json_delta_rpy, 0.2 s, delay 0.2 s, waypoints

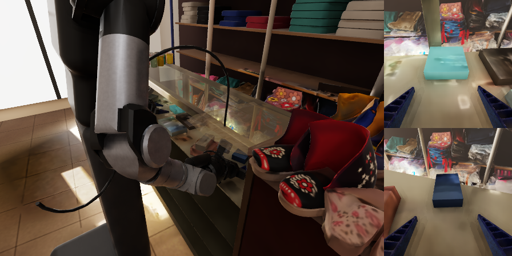R 350 -225 29, 90 32 -30, 33 -94 -1, 97. L 372 392 32, 95 -12 -29, -13 -99 0, 102. Camera -163 -675 553, 50 72 -49, 82 -57 0

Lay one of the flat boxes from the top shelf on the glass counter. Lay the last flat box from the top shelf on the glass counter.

{"right": {"position": {"x": 23.4, "y": 6.1, "z": -2.0}, "rotation": {"roll": 0.1, "pitch": -0.2, "yaw": 0.7}, "grip": 0.84}, "left": {"position": {"x": 23.4, "y": -4.0, "z": -5.7}, "rotation": {"roll": 0.1, "pitch": -0.1, "yaw": 0.7}, "grip": 1.00}}
